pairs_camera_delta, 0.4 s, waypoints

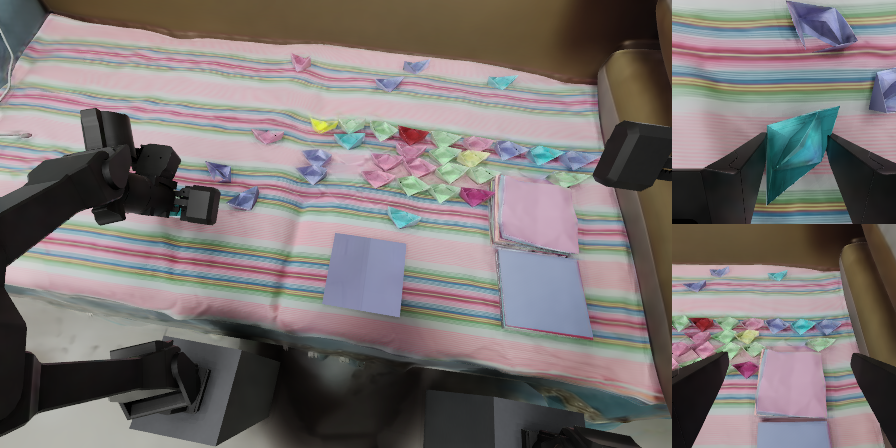R 367 -83 384, 11 -42 90, 99 16 -5, 86. L -285 -36 623, 6 5 100, 99 14 -7, 40. Camera 600, 0 -42 -91

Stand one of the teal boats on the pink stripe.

R: position x=+0 y=+0 z=+0 | L: position x=-2 y=+4 z=+4 rotation rx=+0.1 ry=-0.2 rz=-0.2 grip=-1
